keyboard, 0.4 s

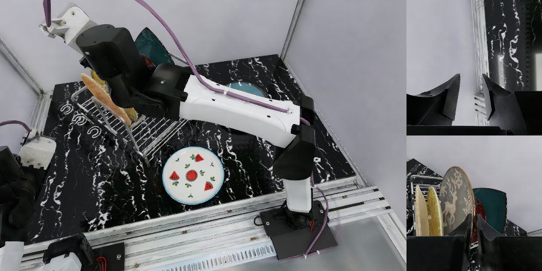R -195 315 440, -46 10 88, 75 -49 44, 5. L -463 516 216, -57 54 62, 73 67 8, 36. Camera 716, 0 82 57, 100 0 0

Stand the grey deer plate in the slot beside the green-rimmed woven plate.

R> a5 f4 s7 i2 l1 x5
